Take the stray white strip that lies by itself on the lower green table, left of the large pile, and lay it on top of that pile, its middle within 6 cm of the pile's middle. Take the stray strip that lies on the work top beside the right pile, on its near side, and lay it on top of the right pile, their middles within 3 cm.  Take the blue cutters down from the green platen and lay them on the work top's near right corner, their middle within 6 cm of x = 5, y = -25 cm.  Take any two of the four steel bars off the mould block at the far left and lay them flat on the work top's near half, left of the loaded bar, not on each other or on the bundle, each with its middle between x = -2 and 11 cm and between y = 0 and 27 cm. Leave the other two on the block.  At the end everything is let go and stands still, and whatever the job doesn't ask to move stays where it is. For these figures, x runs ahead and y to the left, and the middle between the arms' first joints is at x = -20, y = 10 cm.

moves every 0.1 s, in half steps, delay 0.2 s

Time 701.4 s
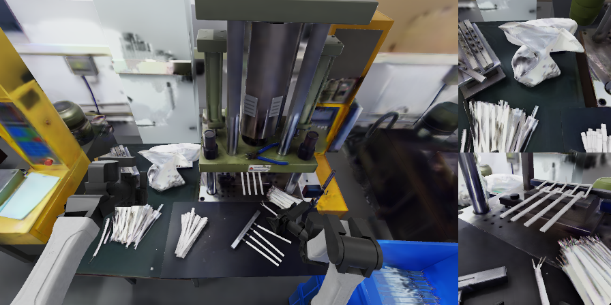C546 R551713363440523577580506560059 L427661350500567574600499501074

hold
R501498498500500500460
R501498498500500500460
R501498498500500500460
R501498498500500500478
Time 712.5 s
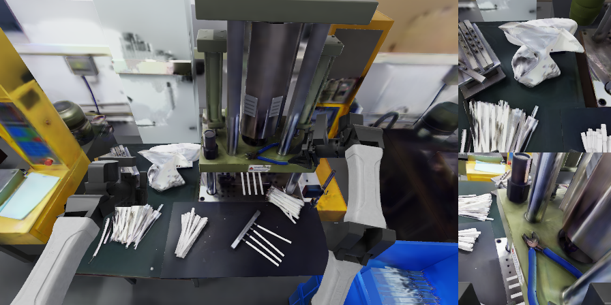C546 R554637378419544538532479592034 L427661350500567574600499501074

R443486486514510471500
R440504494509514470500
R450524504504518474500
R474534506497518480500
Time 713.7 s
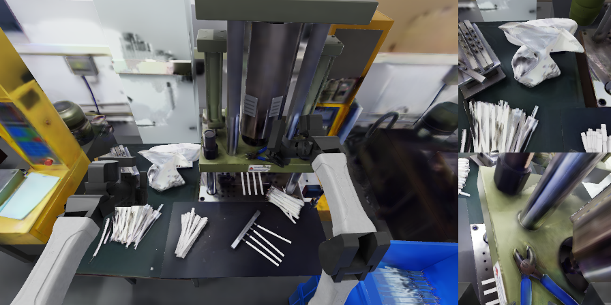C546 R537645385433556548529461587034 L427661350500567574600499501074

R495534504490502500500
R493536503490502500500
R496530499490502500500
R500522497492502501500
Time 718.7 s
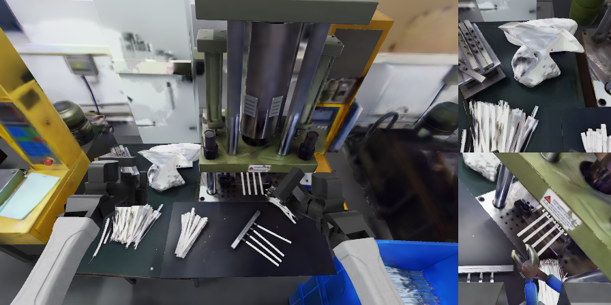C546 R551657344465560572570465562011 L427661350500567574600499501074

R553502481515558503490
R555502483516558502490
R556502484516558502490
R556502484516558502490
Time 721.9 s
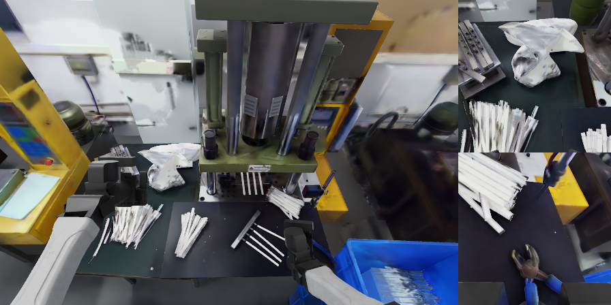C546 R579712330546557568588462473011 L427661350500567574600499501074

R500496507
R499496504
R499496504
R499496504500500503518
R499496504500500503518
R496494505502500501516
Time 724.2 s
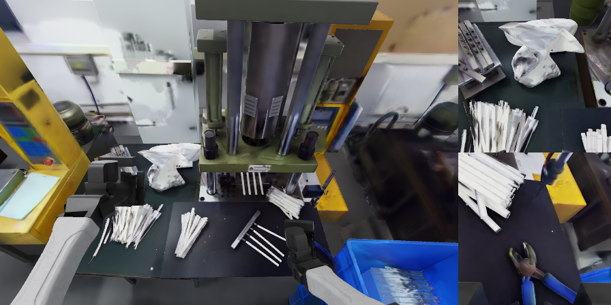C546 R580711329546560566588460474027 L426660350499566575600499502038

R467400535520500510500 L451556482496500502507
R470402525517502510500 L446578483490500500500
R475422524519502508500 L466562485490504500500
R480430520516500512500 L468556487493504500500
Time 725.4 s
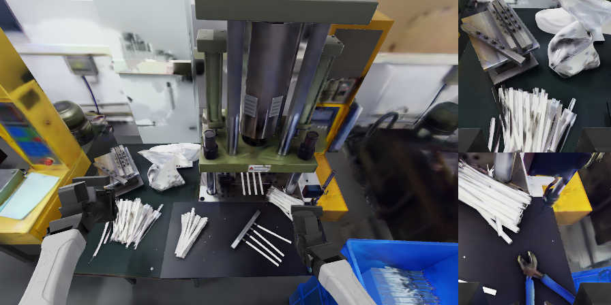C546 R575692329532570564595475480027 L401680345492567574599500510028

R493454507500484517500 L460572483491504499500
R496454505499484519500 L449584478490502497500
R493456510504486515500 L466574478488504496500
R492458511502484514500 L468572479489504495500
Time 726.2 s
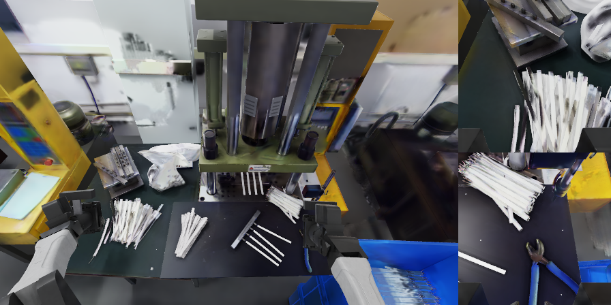C546 R575687325513582555599491490027 L384697342489570571599501514028

R494490491491484513500 L457546516500504500500
R498496486486486512500 L445546522502502501500
R498488499494488508500 L454532519
R497480510505490504500 L475524521
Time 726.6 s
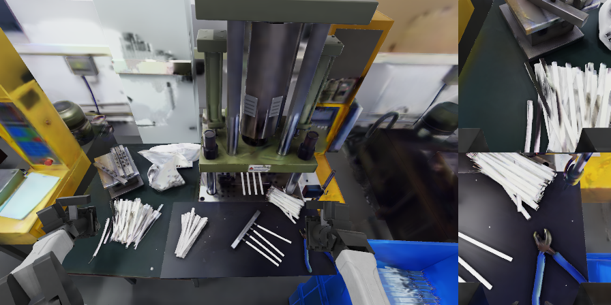C546 R575689321503588547600499496027 L377706342490571570599500514028

R500474517510494500500 L490526520500504500500
R501474516510496497500 L499536512
R504474515510498497500 L504538508495502496500
R505474516508500496500 L503532507
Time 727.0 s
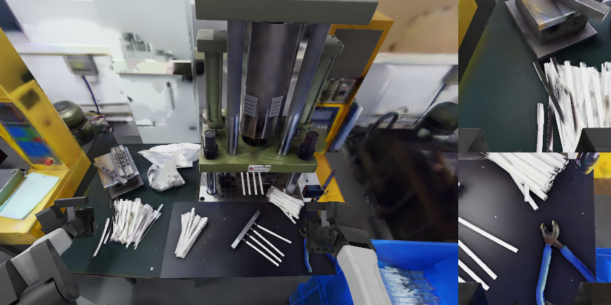C546 R574689321498589545600502500027 L374710344489571570599501514028

R505478514508500496500 L506532505494502495500
R504488505 L510536503494502495500
R503496500 L510534503494502495500
R503496500 L509530504495500496500
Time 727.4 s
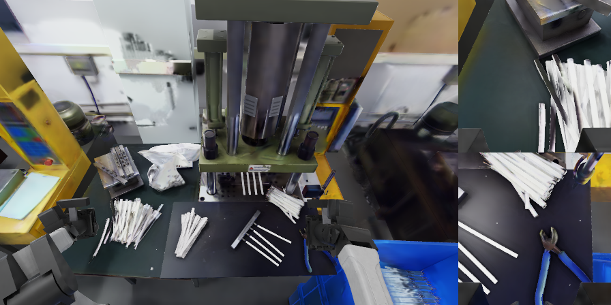C546 R574686323498588548600502501027 L374713345490571570599500514028

L509530501494500495500
L508526499494500495500
L507522497495500496500
L506518499
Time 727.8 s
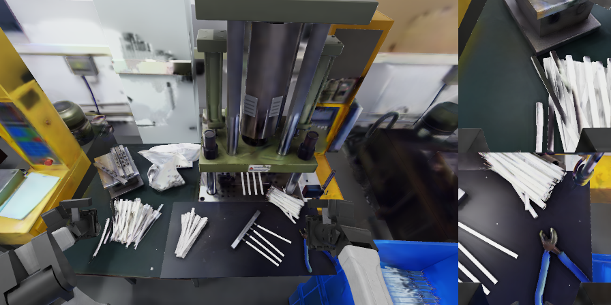C546 R574686323498587549600501501027 L374715346491572569599500513028

L506518499
L506518499
L506518499
L506514499
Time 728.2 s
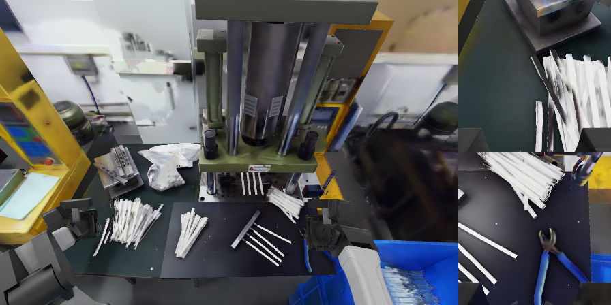C546 R575686323499587549600501501027 L374716346491572569599500513028

L503508500
hold
hold
hold
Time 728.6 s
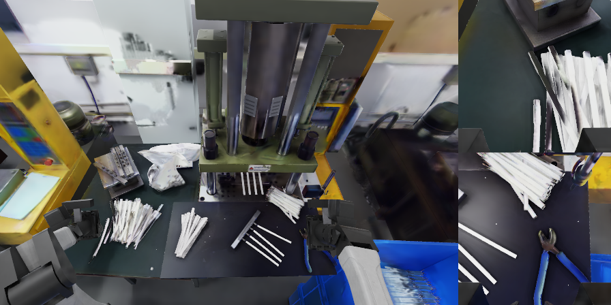C546 R575686323499587549600501501027 L375717346492573568599499513028

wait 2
L501494486503502502500
L498490472505506506500
L504510454503508502500
L504516451503510502500
L502518457503512502500
L506514465503512502500
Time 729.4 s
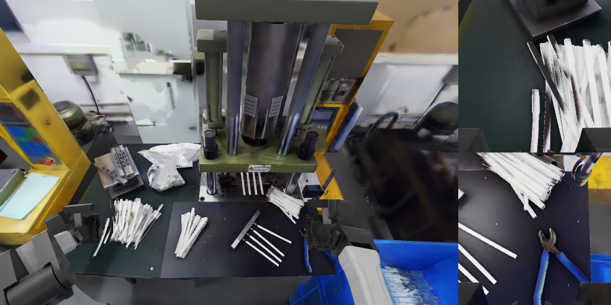C546 R575686323499587549600501501027 L376721340493574567599499512028

L504506478503510502500
L505508484503508502500
L502512487504508501500
L503518485503506500500
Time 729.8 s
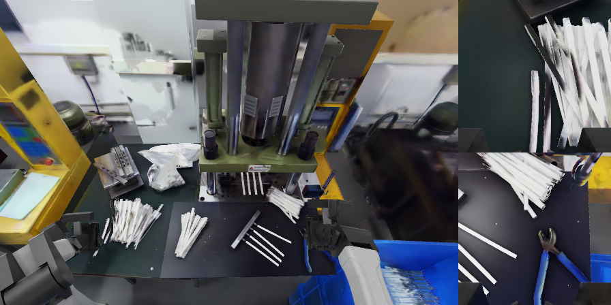C546 R575686323499587549600501501027 L376724337494573568600499509028

L506522482
L507522483
L507520483498504496500
L506520485
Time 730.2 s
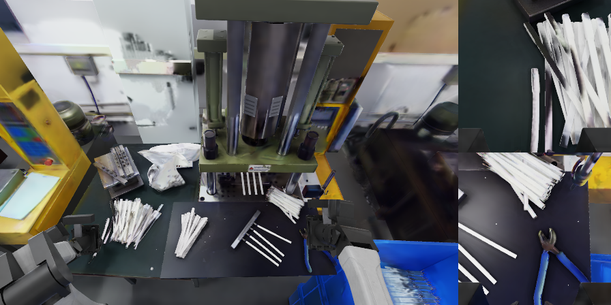C546 R575686323499587549600501501027 L376726336495573569600500508028

L505516486
L504512488
L503506490
L503504490
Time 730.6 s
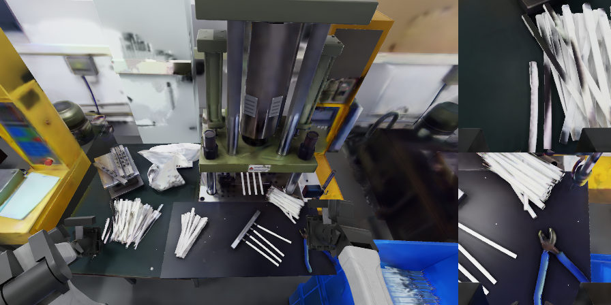C546 R575686323499587549600501501027 L377728335495573568600499508028

L503504490
L503504490
L502502494
hold
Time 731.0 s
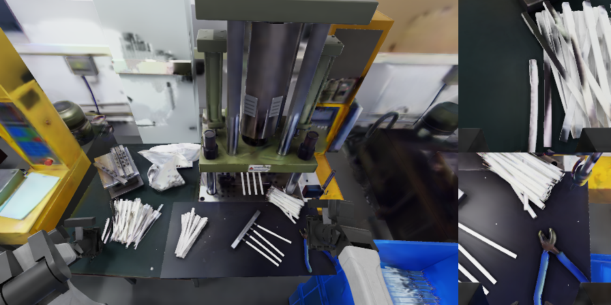C546 R575686323499587549600501501027 L377729334496573568600499508028

L503506500
L503512500500502500500
L501516498
L500500500
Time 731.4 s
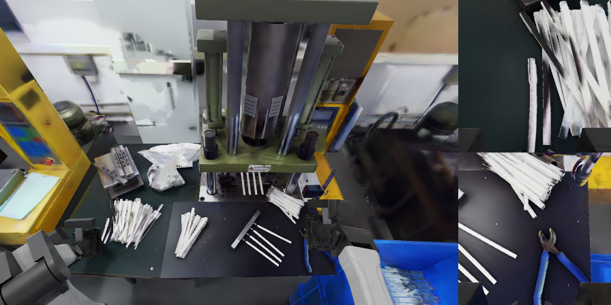C546 R575686323499587549600501501027 L377729334497573569600499506028

L500500500500500500500
L500498500
L501498498
hold
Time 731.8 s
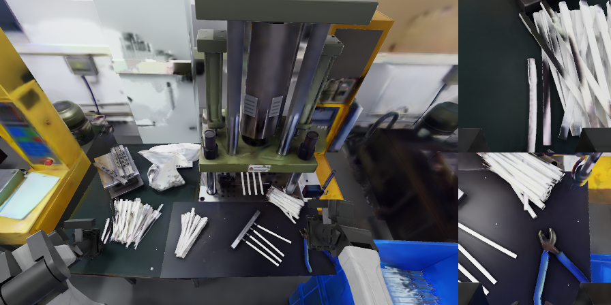C546 R575686323499587549600501501027 L377729334497572569600499506028

L501498498500500500472
L501498498500500500472
L501498498500500500487
L501498498500500500494
L501498498500498500494
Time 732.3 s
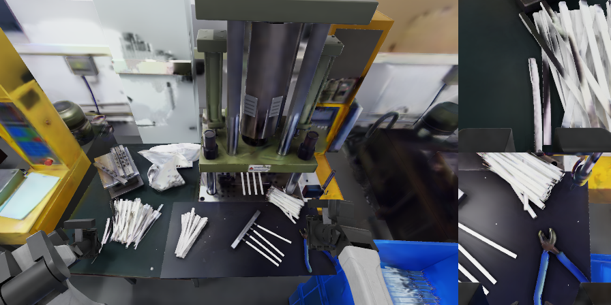C546 R575686323499587549600501501027 L377729334497572569600499506006

L501498498500498500494
hold
hold
hold
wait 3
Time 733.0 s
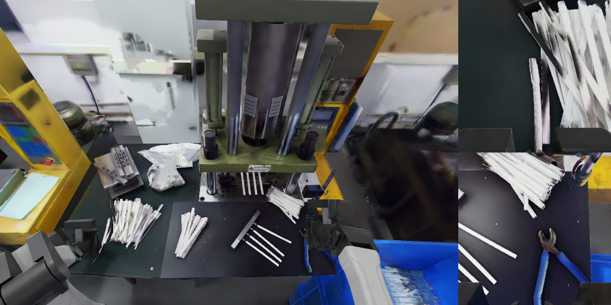C546 R575686323499587549600501501027 L377729334497572569600499506006

L497484500
L496472502
L492446504
L487424511
L480408520507502507494
L469398529510502510494
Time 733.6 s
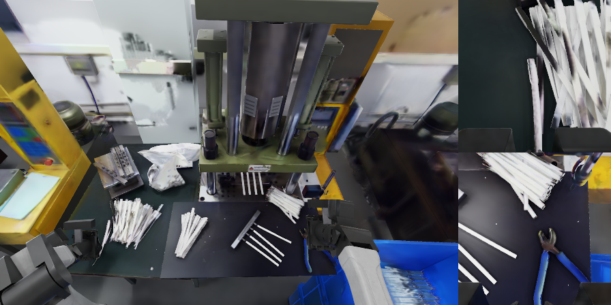C546 R575686323499587549600501501027 L380726330500576566600495507006

L467420533512502511494
L470446528510502510494
L478468521507502507494
L482474519506502505494
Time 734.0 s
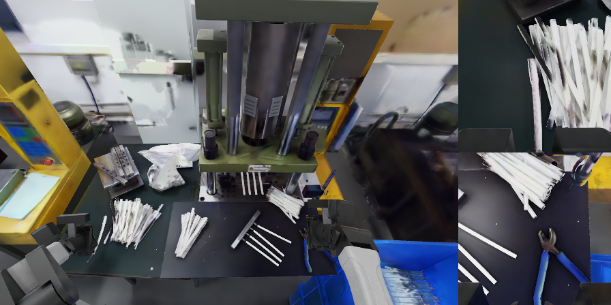C546 R575686323499587549600501501027 L379716332498574567600496507006

L479474519507502507494
L479474519508502506494
L483478517508502506494
L489484512505502504494
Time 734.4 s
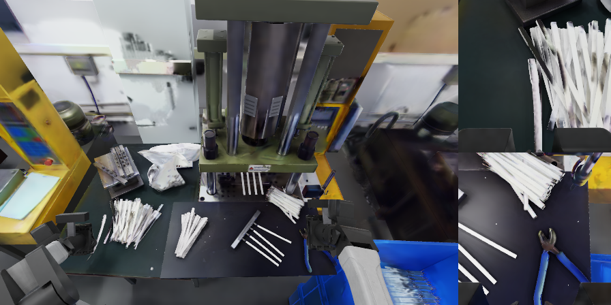C546 R575686323499587549600501501027 L378715332498574567600497507006

L495492506
L496494505
hold
hold
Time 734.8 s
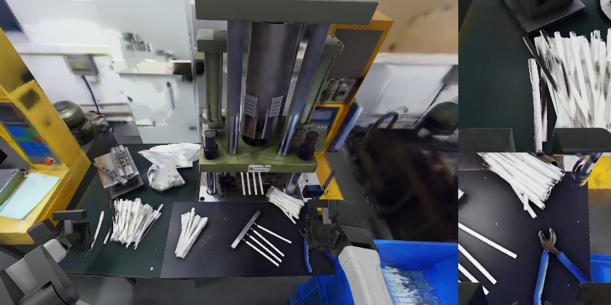C546 R575686323499587549600501501027 L376713334497572569600498506006

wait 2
L512486511504500505494
L521472522507500507494
L543476536506498505494
L567496541
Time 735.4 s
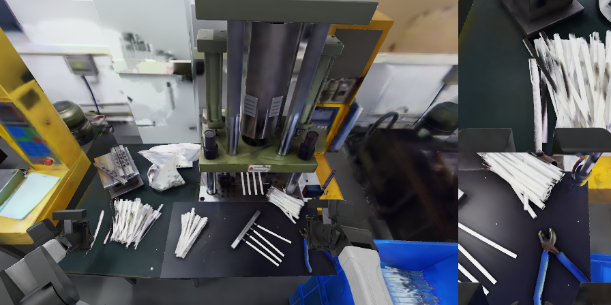C546 R575686323499587549600501501027 L376710336496570571600501505006

L561518522495494494494
L565536510490490490494
L566544508487488491494
L571546512487490491494
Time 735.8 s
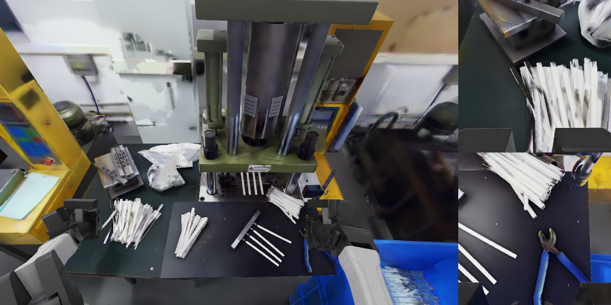C546 R575686323499587549600501501027 L384706344496567574600504502006

L566548508485492489494
L557552499485490489494
L546556494485490489494
L541558490485492489494
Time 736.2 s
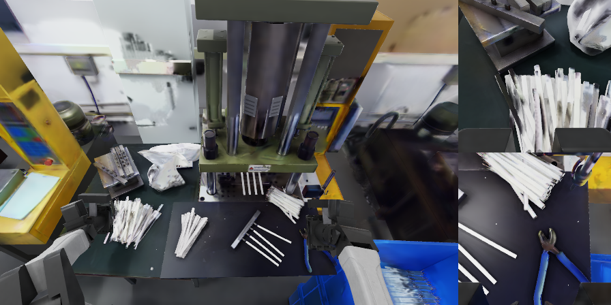C546 R575686323499587549600501501027 L392706350495567574600504503006

L534566480483494490494
L530570475483494490494
L530572475483496490494
L530572475484498491494
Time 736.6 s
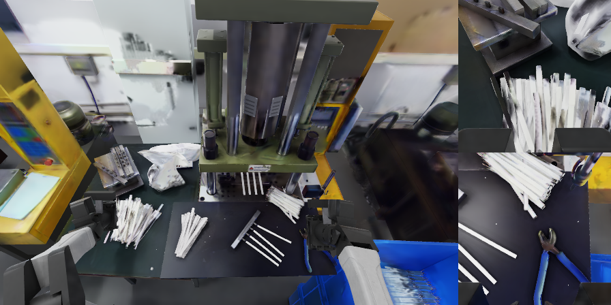C546 R575686323499587549600501501027 L394708352493567574600504506006

L529568477485498489494
L529562477487500491494
L529556477487500491494
L528550478487500491494
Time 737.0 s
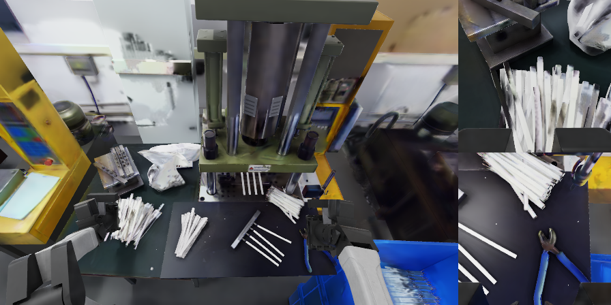C546 R575686323499587549600501501027 L395712352493568573600503507006

L528546478487500491494
L527544480489500492494
L527544480489502492494
L527544480489502492494
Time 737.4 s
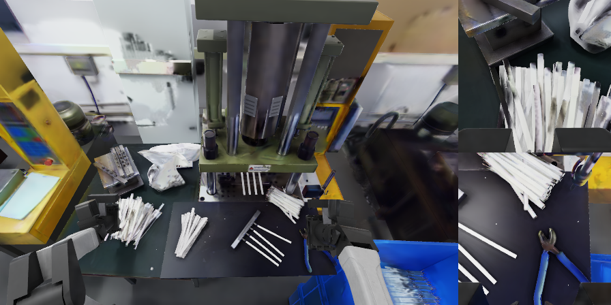C546 R575686323499587549600501501027 L395712352493569572600503507006

L524536480490502493494
L515522486494500495494
L506510492
L500504497
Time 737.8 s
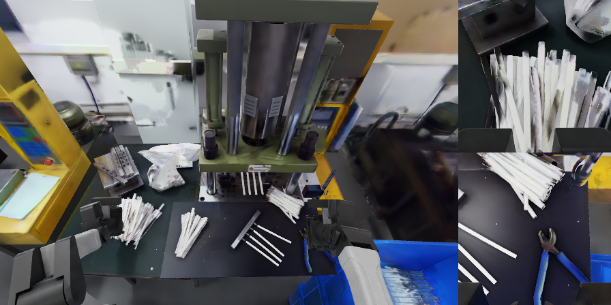C546 R575686323499587549600501501027 L398717349496572569600500506006

hold
hold
hold
hold
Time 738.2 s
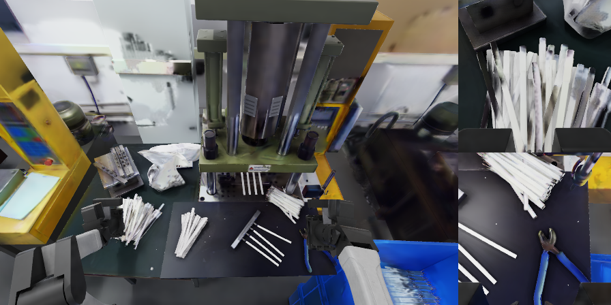C546 R575686323499587549600501501027 L399718349496572569600500506006

L497498500500500500514
L497498500500500500514
L497498500500500500513
hold
hold
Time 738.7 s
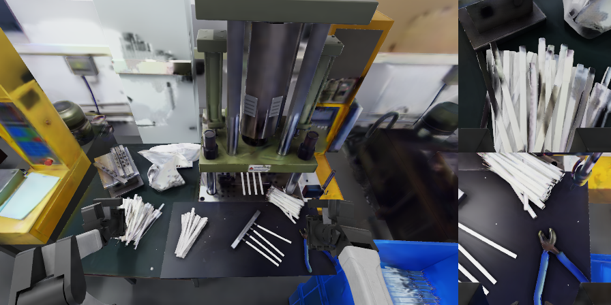C546 R575686323499587549600501501027 L399718349496572569600500506019

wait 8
L499498504
L499498504
L498498503
L498498503
hold
L498498503
L498496503
L498496503
L499496504
L499496504
hold
hold
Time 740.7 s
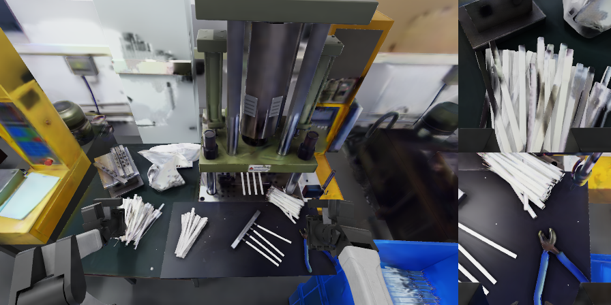C546 R575686323499587549600501501027 L399718349496572569600499506019

hold
L493456517508500503500
L483414534514500508500
L484376533517498507500
L488352523519496508500
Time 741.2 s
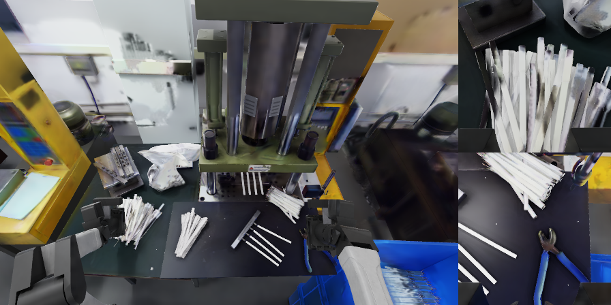C546 R575686323499587549600501501027 L399716350497574568600499506019

L491346513517486507500
L490350510516476505500
L486364519516466505500
L483376527518458503500
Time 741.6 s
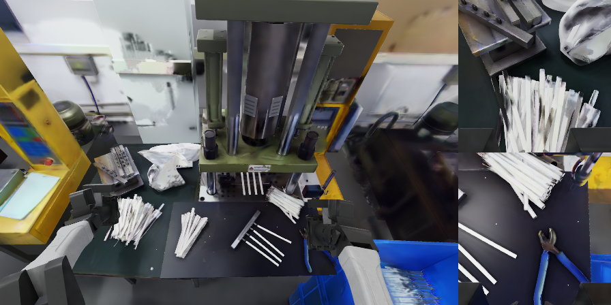C546 R575686323499587549600501501027 L397694352493570571600500510019

L478408541515452503500
L472432552513446502500
L470460565512444501500
L467486570507442500500
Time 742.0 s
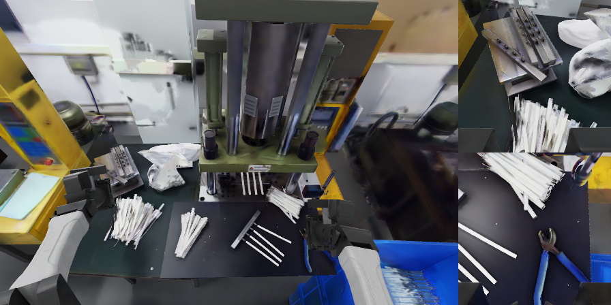C546 R575686323499587549600501501027 L395676360478562575596500528019

L472500546503456500500
L469498549506458502500
L468492561509456504500
L475492556508462503500
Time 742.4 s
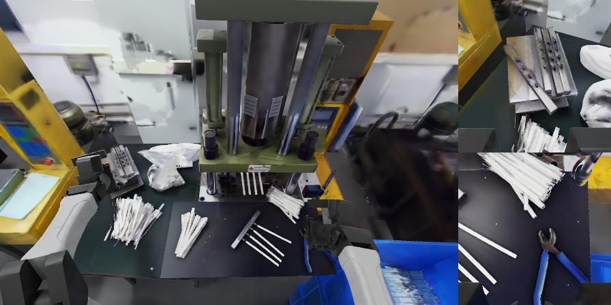C546 R575686323499587549600501501027 L392675370462562569588500548019

L477500560508460503500
L472500563508458503500
L475502558509462504500
L475508558506462505500
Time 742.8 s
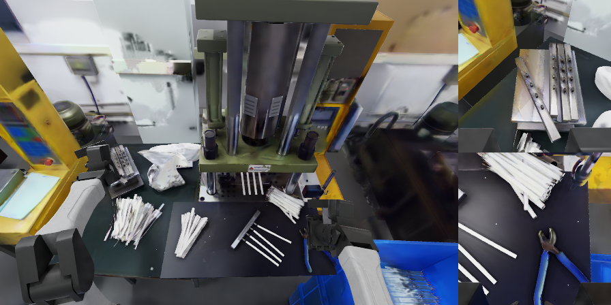C546 R575686323499587549600501501027 L388675382449559563578499563019

L472510563506460505500
L473506562508462506500
L469516559508464506500
L466520557505466506500
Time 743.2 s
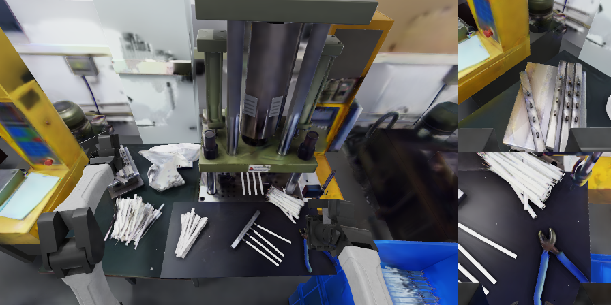C546 R575686323499587549600501501027 L384677394438556555566499575019

L467522553505468506500
L473534530502478504500
L482538512499486504500
L486536502498490503500
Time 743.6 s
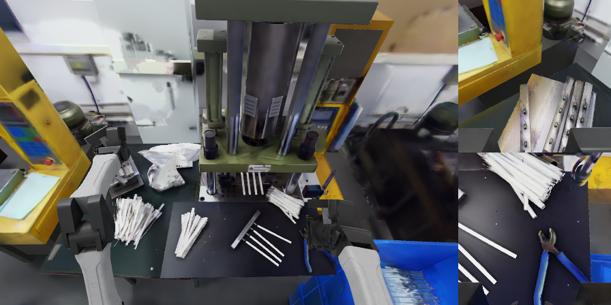C546 R575686323499587549600501501027 L380681403430554547555499584019

L486532502498492503500
L487530501499494502500
L487526501499496502500
L490526500
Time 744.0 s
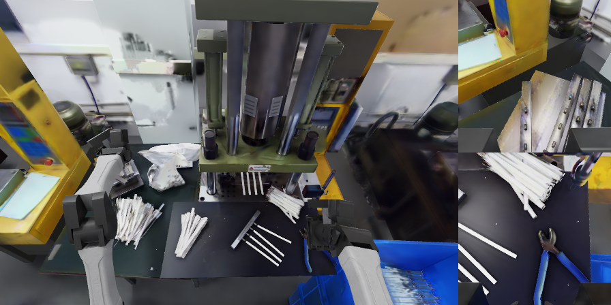C546 R575686323499587549600501501027 L379685403429555544553501585019

L490532497494496501500
L487540493492496501500
L487540493492496501500
L487530493494496501500
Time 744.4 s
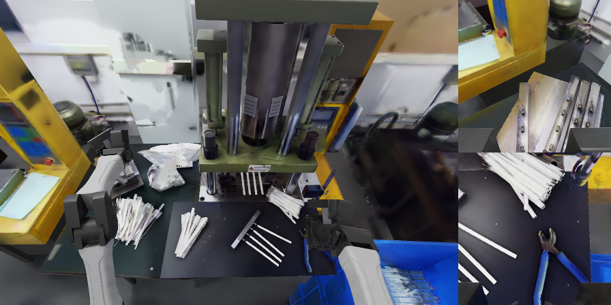C546 R575686323499587549600501501027 L379687404429554544553500585019

L487518493
L487516493
L487516493
L487516493
